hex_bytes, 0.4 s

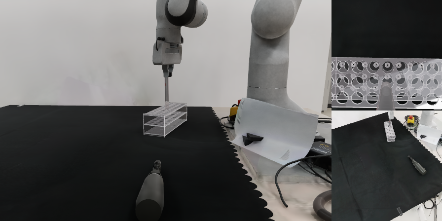R 8 66 964, -1 100 0, 37 0 93, 15. Camera 272, 0 21 98, 100 0 0

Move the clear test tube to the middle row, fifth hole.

8047FD89F800800800E3E
